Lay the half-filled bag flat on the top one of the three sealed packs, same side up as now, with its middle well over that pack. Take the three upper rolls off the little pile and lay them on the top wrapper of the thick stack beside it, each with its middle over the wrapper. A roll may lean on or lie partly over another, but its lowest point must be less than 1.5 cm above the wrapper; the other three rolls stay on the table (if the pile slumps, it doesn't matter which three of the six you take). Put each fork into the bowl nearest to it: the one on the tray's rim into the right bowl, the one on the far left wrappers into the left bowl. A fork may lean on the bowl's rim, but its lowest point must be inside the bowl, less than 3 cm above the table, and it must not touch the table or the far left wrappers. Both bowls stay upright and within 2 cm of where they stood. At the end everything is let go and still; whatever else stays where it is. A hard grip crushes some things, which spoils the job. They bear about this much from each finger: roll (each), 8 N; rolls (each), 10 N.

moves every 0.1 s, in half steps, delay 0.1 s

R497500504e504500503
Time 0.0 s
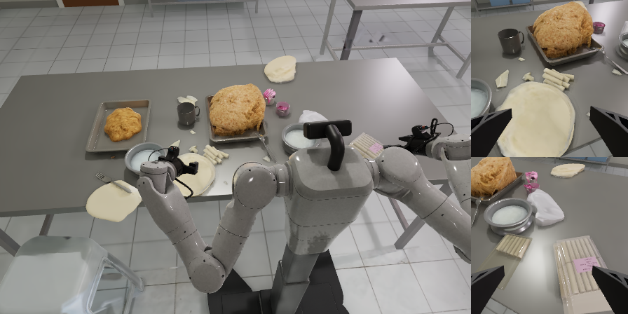C548 R658726465459557571587501550089e668695343 L455725441520558579597499475090e484728337

R493496513503498501500e509498509
R481494525505494502500e519496520
R473492539507492501500e529494530
R463490550508490503500e537492542
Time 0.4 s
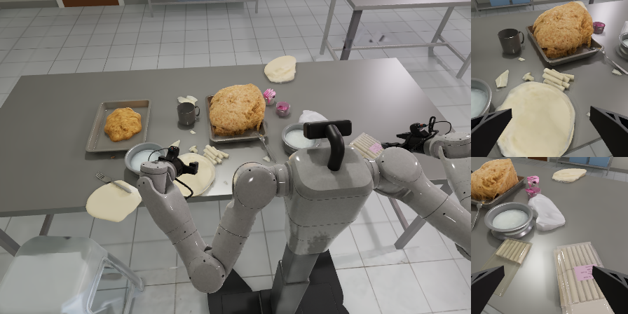C548 R656725468457554572585499552090e670694346 L455725441520558579597499475090e484728337

R451488558509486504500e542490553
R439486565510486506500e546488564
R428486570511486508500e546486573
R418486573509484509500e547484584
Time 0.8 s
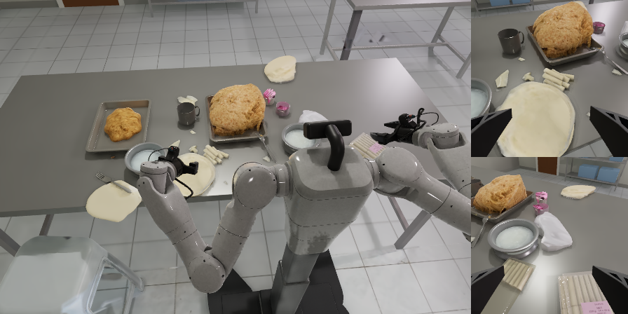C548 R645721481449547572581498559090e679692357 L455725441520558579597499475090e484728337

R407488574507486510500e544482596
R396490573508486512500e537480604
R387496569505486513500e531478614
R381504562500488513500e521476622
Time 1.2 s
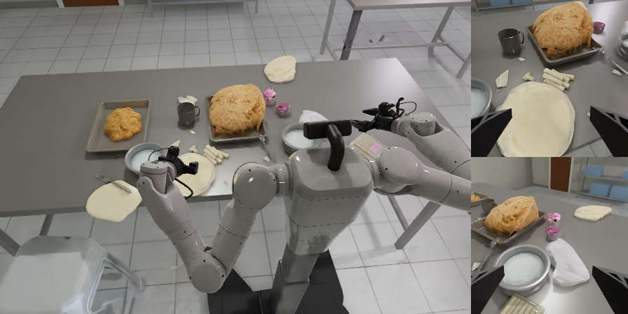C548 R626718497439537570575500566090e687689377 L455725441520558579597499475090e484728337

R374510557497490513500e511476627
R370518548495492512500e499476631
R368528540491494509500e487476632
R368538531489496505500e473478633
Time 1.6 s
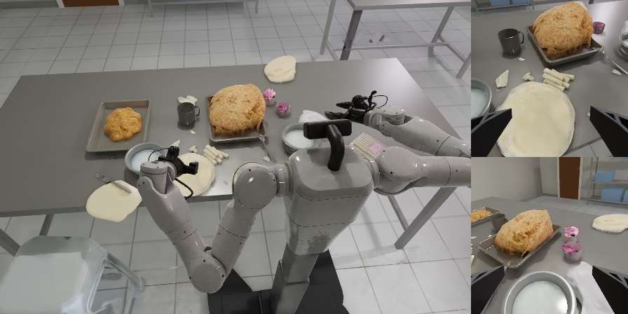C548 R601719509433532567572509569090e688684402 L455725441520558579597499475090e484728337

R370546521488498504500e459476631
R375558510485500501500e447474626
R381568500483500497500e435478618
R390574491483502493500e426480610
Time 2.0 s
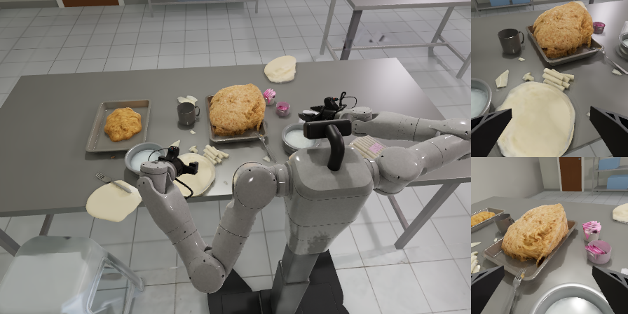C548 R576729514432535565573517566090e679679428 L455725441520558579597499475090e484728337

R403582482484504490500e418484600
R414584472485506488500e411486590
R427586467485506483500e407486578
R436582463488506481500e405488569
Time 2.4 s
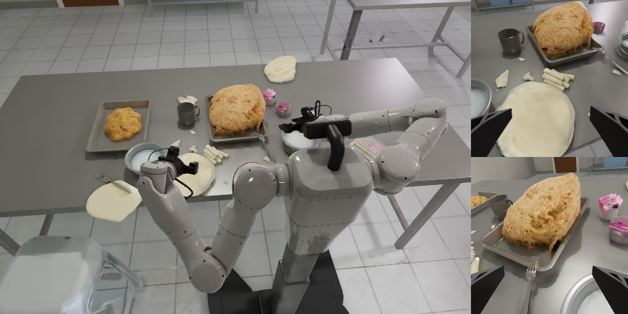C548 R557745511439547564578520560090e663676448 L455725441520558579597499475090e484728337

R451576462492508479500e406492557
R461574459492506479500e409494546
R471566461493506481500e415494536
R482556464495506480500e421496526
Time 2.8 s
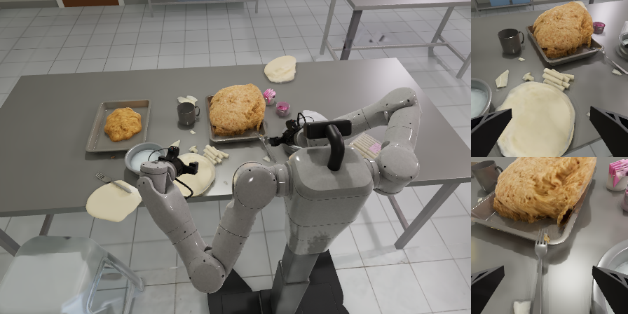C548 R548760504451559564584512553090e644674459 L455725441520558579597499475090e484728337

R486548469497504481500e431498519
R492538475499504485500e440500515
R495530478501504488500e452500511
R498522483500502491500e465500506
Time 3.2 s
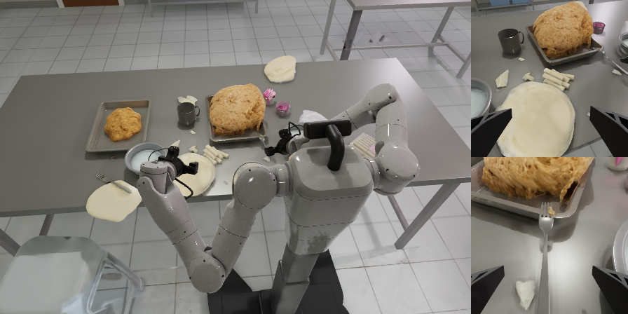C548 R546768498461566565587503549090e632673463 L455725441520558579597499475090e484728337

R499514489e479500504
R501506497e492500502
R501500502
hold
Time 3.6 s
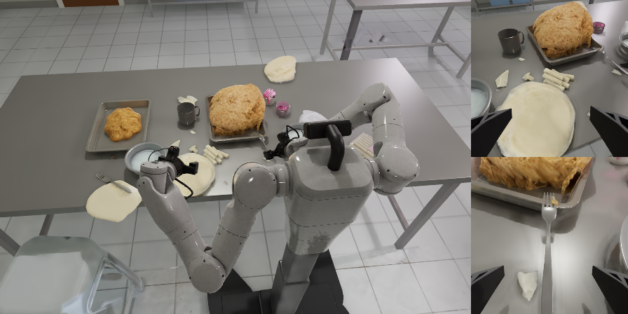C548 R546771496463567564587501549090e627673463 L455725441520558579597499475090e484728337

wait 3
R496508506502502499481
R493516513502502499481
R488520513500500500470
R489520514500500500479
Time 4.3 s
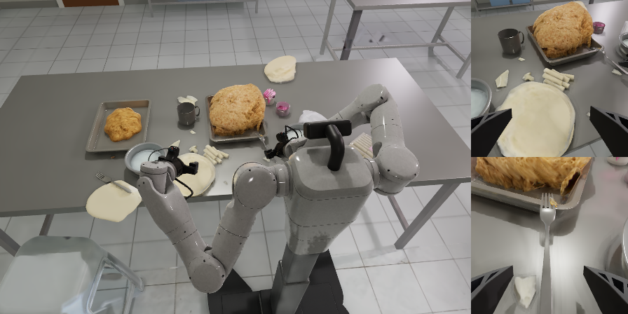C548 R545772498464566565588500548067e626674464 L455725441520558579597499475090e484728337

R489520514500502500470
R489522514498502501480
R491516509498500501490
R492514511500500500495
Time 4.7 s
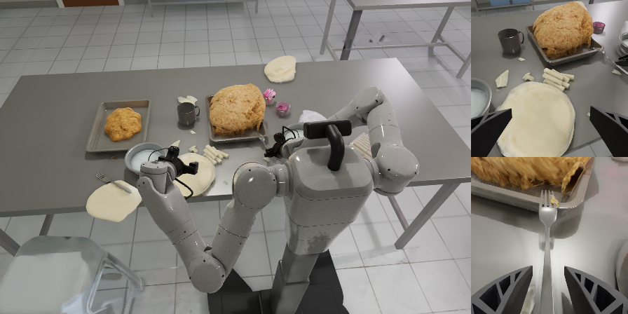C548 R543776502465567566588500547033e623678464 L455725441520558579597499475090e484728337

R490514512
R492512511
R494512510
R493514508
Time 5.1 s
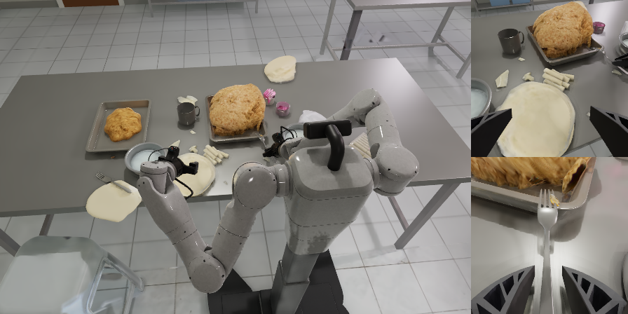C548 R542779504465566566588500547028e622680464 L455725441520558579597499475090e484728337

R494510505
R496504502499500498472
R497502499500500500472
R497500499500500500486
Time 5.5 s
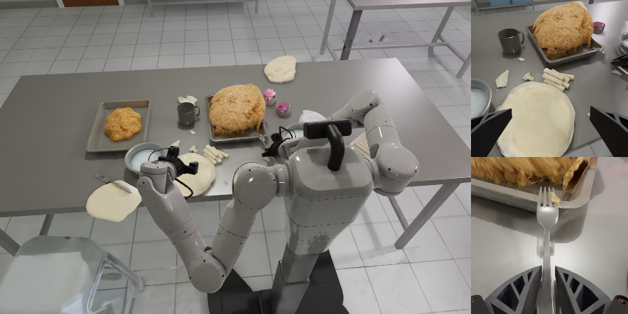C548 R541780505465567566588500547012e621681464 L455725441520558579597499475090e484728337

R499500498500500500492
R499500498500500500492
R499500498498500501492
R499488498
R502476499
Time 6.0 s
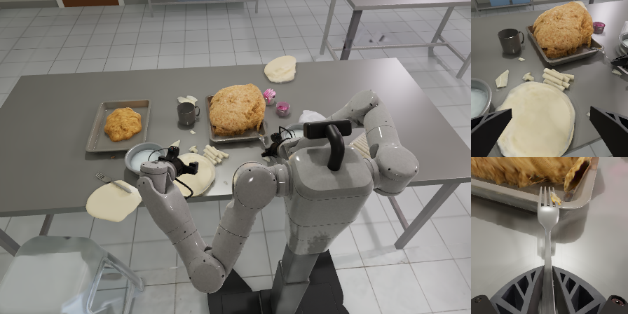C548 R541780505465567565588500547009e621680464 L455725441520558579597499475090e484728337

R501470502
R501470502
R501470502
R501476502
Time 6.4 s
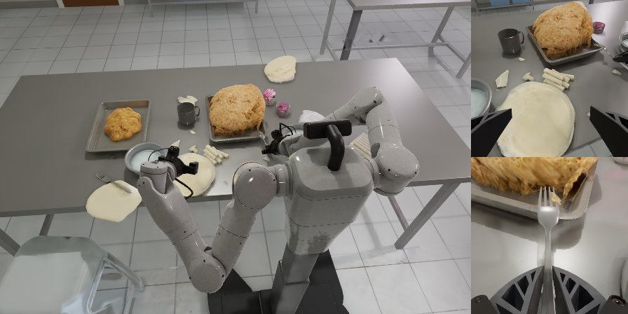C548 R541775505465567565588500547009e622677464 L455725441520558579597499475090e484728337

R501488502
R502496499
hold
hold
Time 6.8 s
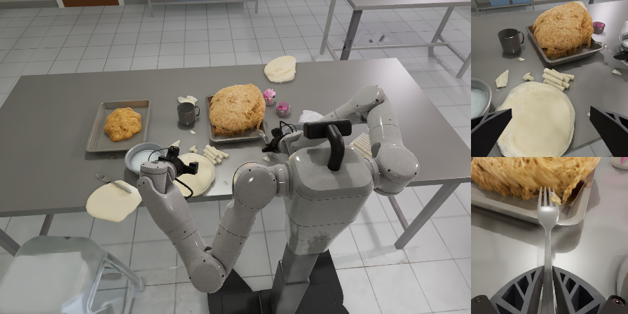C548 R541773505465567565588500547009e623676464 L455725441520558579597499475090e484728337

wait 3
R510498506497506499492e506502499
R539496519488520495492e523504497
R574490525477536489492e546508494
R599480526466544486492e564514490
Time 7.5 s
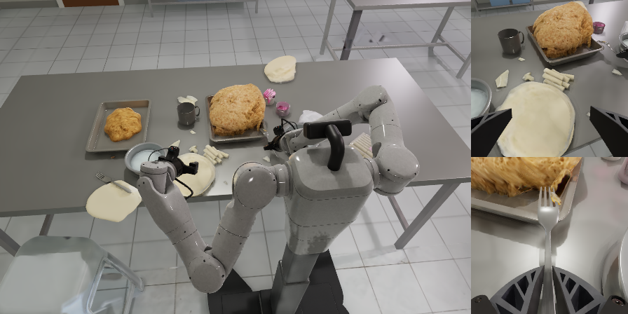C548 R547772507474573563592500538009e627676463 L455725441520558579597499475090e484728337

R608466515458544488492e577516483
R609452503454540494492e583514478
R606442496456532498492e580514473
R589438495464522500492e569512472
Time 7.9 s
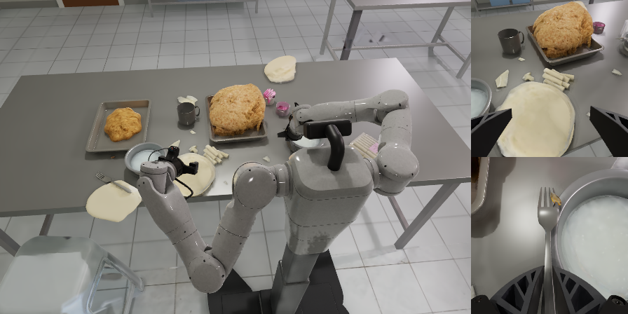C548 R569765507497591540599498511009e641678460 L455725441520558579597499475090e484728337

R569448494472514503492e553510476
R539466498484506504492e532506484
R516488501495504503492e514504493
hold
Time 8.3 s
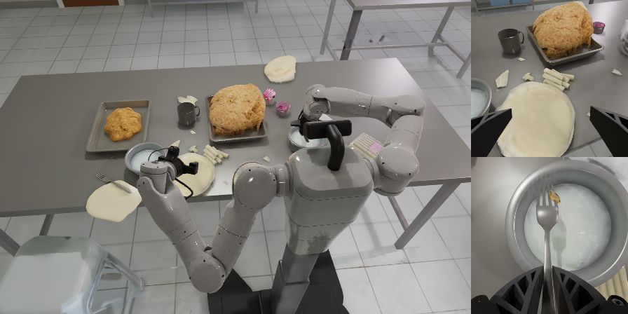C548 R581756506499597525600500503009e651680456 L455725441520558579597499475090e484728337

hold
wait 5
R508508503
R515518503
R522522504
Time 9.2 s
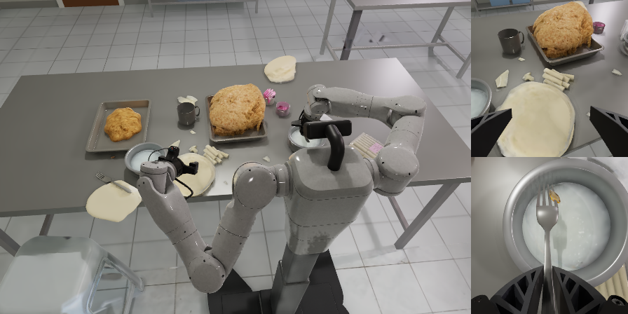C548 R582757506499597524600501502009e652681456 L455725441520558579597499475090e484728337

R520522503
R517522503
R517524503
R517526503
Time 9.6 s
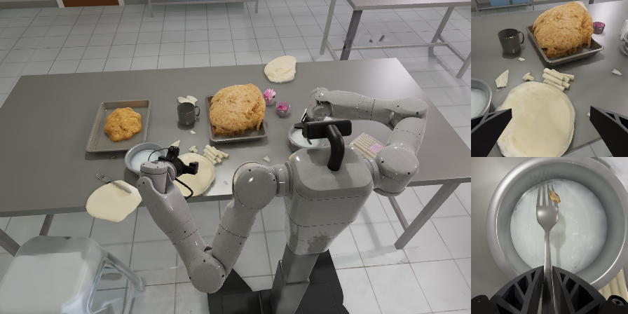C548 R586761507499597524600501502009e654682455 L455725441520558579597499475090e484728337

R517526503e505498497
R517526503e505498497
R514524506
R506528504
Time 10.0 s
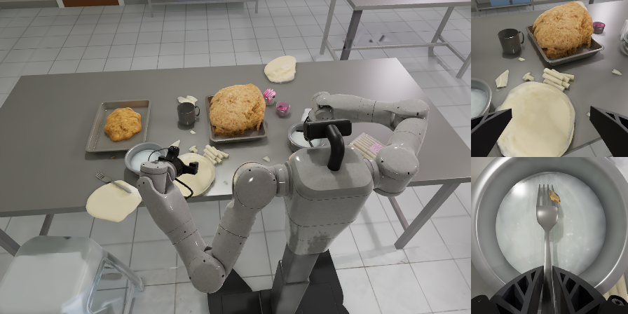C548 R589766507499597524600501502009e655683454 L455725441520558579597499475090e484728337

R502520499
R499518498
R498522501
R500518500500498500518
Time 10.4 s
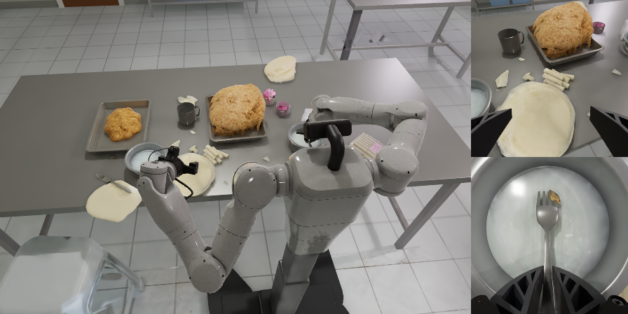C548 R589770507499597524600501502009e655684454 L455725441520558579597499475090e484728337

R500506500500498500518
R500500500500500500513
hold
hold
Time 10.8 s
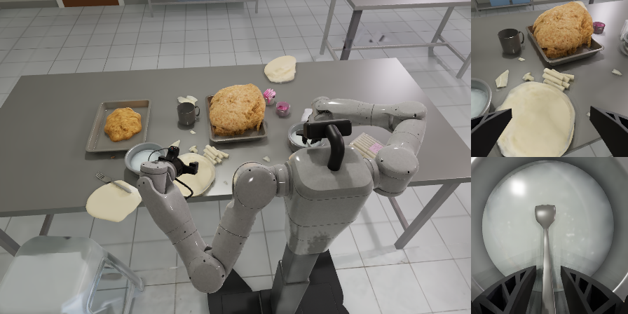C548 R589772507499597524600501502026e655685454 L455725441520558579597499475090e484728337

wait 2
R498490505499498498506
R498478510499498498506
R496470513
R496476511
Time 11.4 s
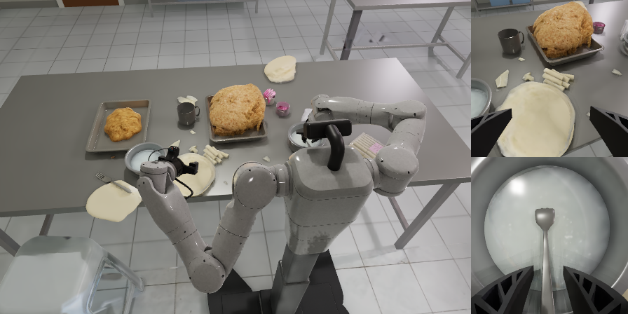C548 R590769508500597523600500503031e654684454 L455725441520558579597499475090e484728337

R494486514500494500520
R494492519498492501520
R492492520498492501511
R494492519498494501500
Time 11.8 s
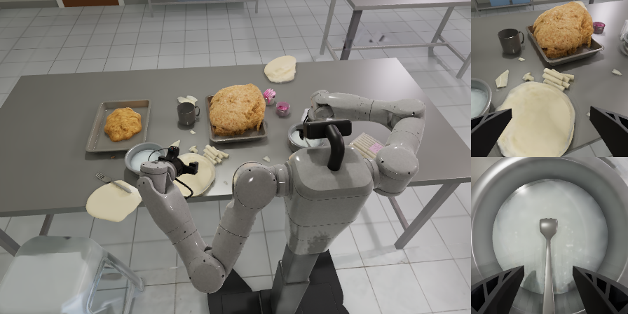C548 R589767511499598522600500507050e653683455 L455725441520558579597499475090e484728337

R493494513
R495496512500496500520
R492496511497494499520
R494494514497496499511
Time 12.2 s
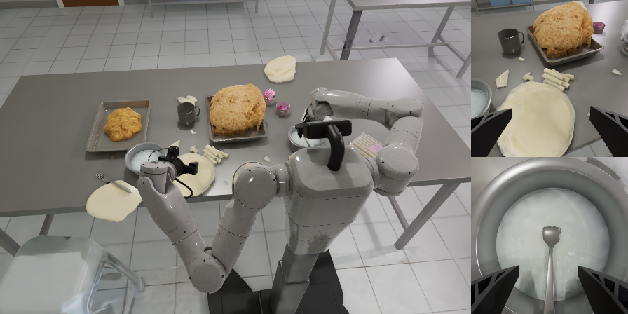C548 R588766513498598521599500510065e651683456 L455725441520558579597499475090e484728337

R493494513500496500500
R494496510
R496496509498496501500
R496496509
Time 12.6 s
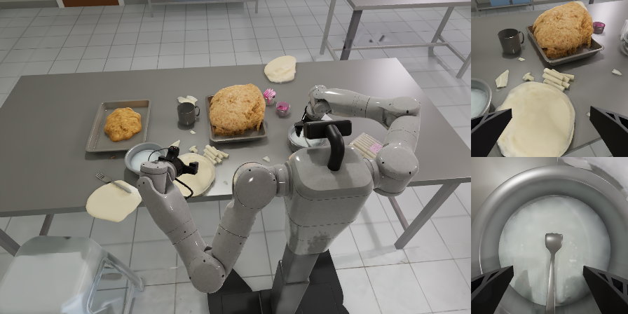C548 R587766515498598520599500513071e649683457 L455725441520558579597499475090e484728337

R495496507
R494496505500498500519
R496496506500496500519
R495496507500496500510
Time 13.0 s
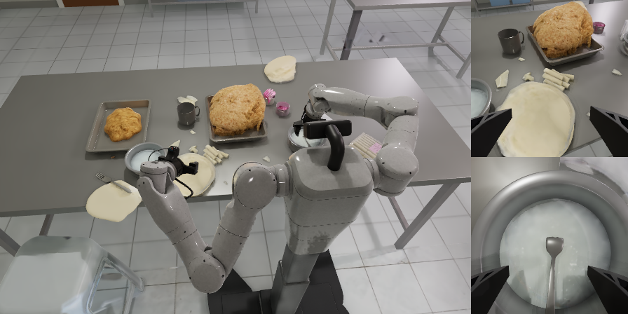C548 R587766516498598519599500514084e648683458 L455725441520558579597499475090e484728337

R496496509
R496496509500496500500
R496496509
R496496509498498501500
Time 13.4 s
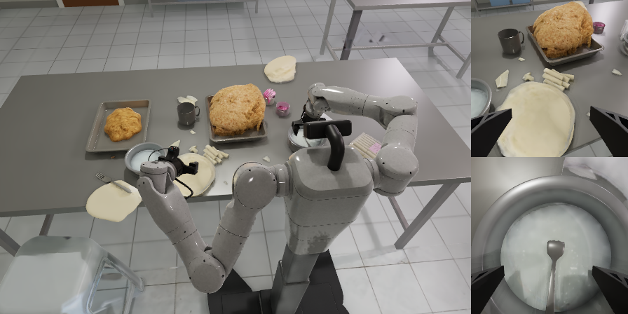C548 R587766518497598518599500517090e647682458 L455725441520558579597499475090e484728337

R495496507
R495496507500498500500
R495496507500496500500
R496498506
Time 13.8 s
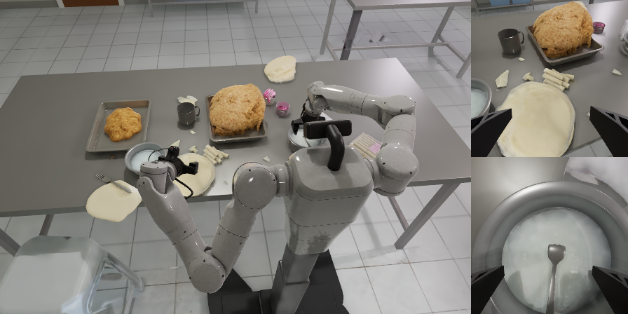C548 R586765519497599517598500518090e646682459 L455725441520558579597499475090e484728337

R497498504e496488502
Re496488502
hold
hold
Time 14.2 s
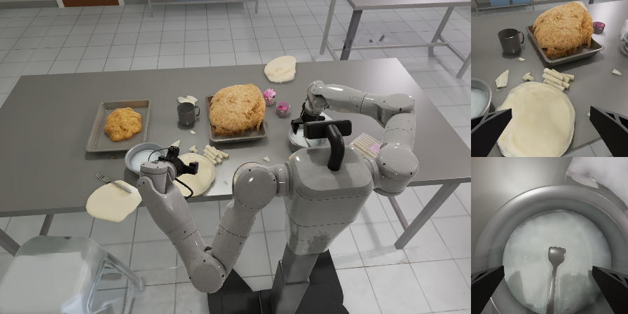C548 R586765519497598517598500519090e645681459 L455725441520558579597499475090e484728337

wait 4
R498510501
R497524499
R499530498
R495528496
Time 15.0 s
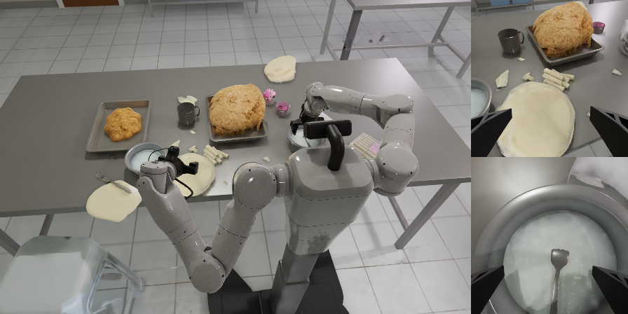C548 R585767520497598517598500519090e644682459 L455725441520558579597499475090e484728337

R492526497
R494520496
R489510496
R483504497
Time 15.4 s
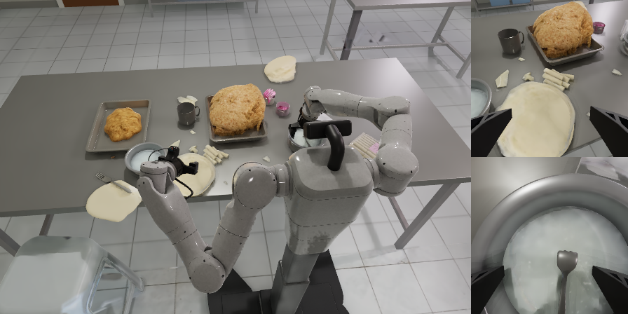C548 R584771519497598517598500519090e642684460 L455725441520558579597499475090e484728337

R479504495
R478504493e485490505
R478502491e483490506
R479500495
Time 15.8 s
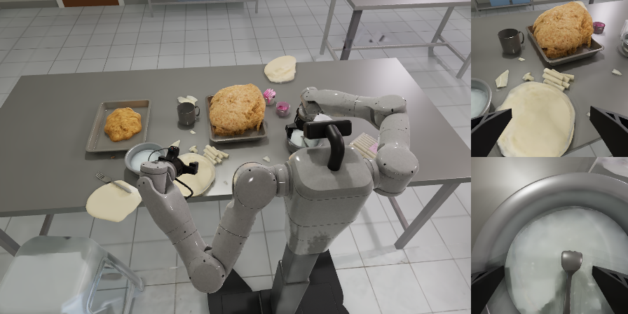C548 R580772518497598517598500519089e640684461 L455725441520558579597499475090e484728337

R479500495
R478500496
R493490499
R507482501
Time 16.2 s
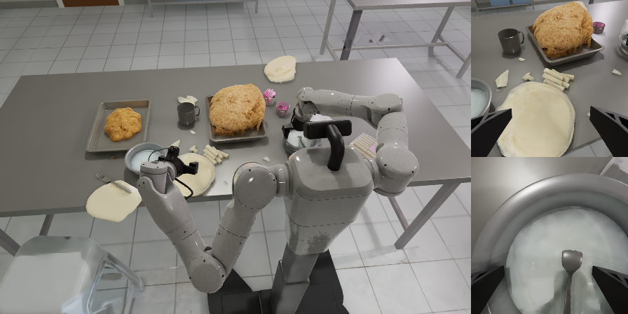C548 R576771517497598517598500519090e637683462 L455725441520558579597499475090e484728337

R511482504
R507480501
R504474500
R505468502
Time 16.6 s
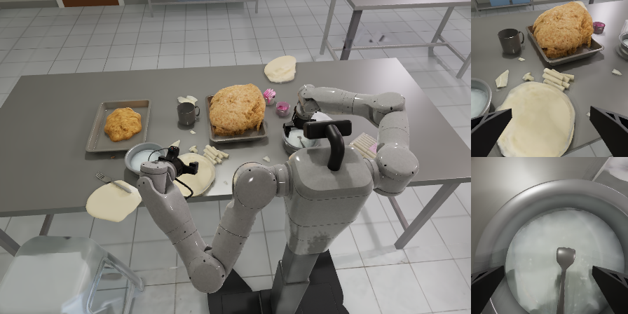C548 R577768518497598517598500519090e638681461 L455725441520558579597499475090e484728337

R504472500
R503474501
R503472501
R504482503
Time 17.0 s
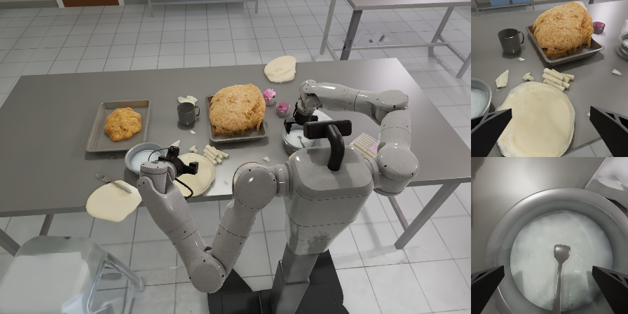C548 R577762518497598517598500519090e639678461 L455725441520558579597499475090e484728337

R503494501
hold
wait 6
R511500495501488502500
R521500489502476504500
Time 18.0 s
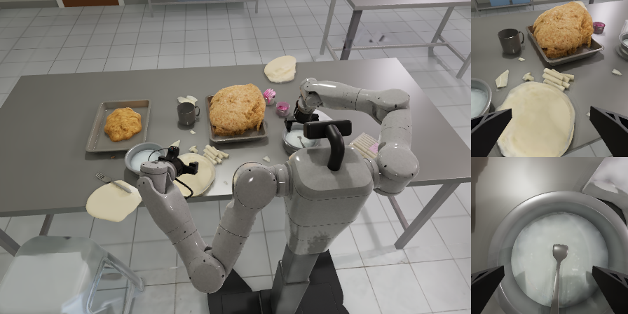C548 R578761518496598517598500521090e641678460 L455725441520558579597499475090e484728337

R525498487503478505500
R522498486503478505500
R522500486502474504500
R522502486502478504500
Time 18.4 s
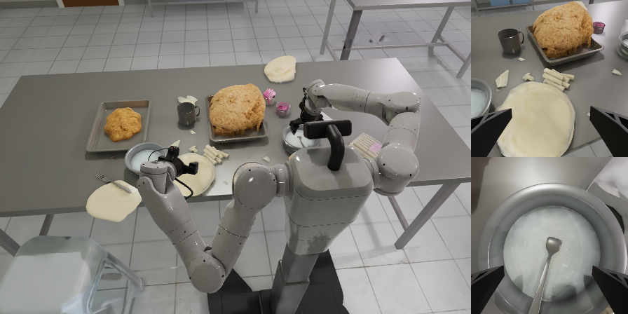C548 R583760515490598518592502538090e649678457 L455725441520558579597499475090e484728337

R521500485501478506500e531486482
R523500484501476506500e533482481
R529500487503478501500
R527502486502476504500
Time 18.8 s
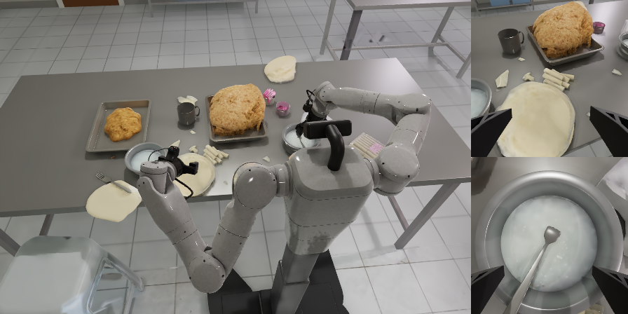C548 R587760512484597517584504554090e655677454 L455725441520558579597499475090e484728337

R522500486503474505500
R522500486502480504500e522478482
R521500485502478504500e517468485
R529500487504474503500
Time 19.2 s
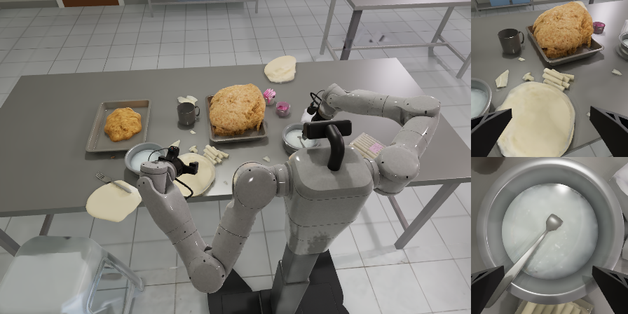C548 R591760509478596515572506569090e661676450 L455725441520558579597499475090e484728337

R527502486502478504500
R525500487502478504500
R525500487502476504500e510464484
R525500487502478504500e504460487
